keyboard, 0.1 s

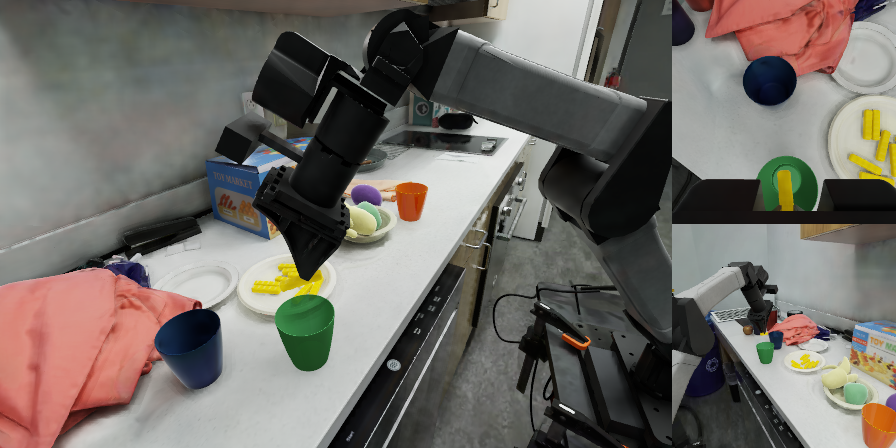R -44 227 330, -55 83 1, 2 1 100, 9. Camera 374, -2 45 89, 100 5 0

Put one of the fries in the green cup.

> r1 x9
